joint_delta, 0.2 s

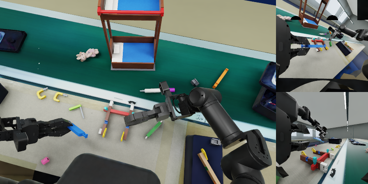R joints -52 -29 65 -67 -94 76 55, 300 45 129, -51 86 0, 0 -1 -100, 38. L joints -85 120 -122 -119 -4 -39 -20, 225 285 99, 43 -69 -57, -78 3 -62, 14. Camera 126 -43 881, 38 10 -92, 25 -97 0

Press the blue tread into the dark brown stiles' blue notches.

R478490545497468475500499 L431407421511328488729486
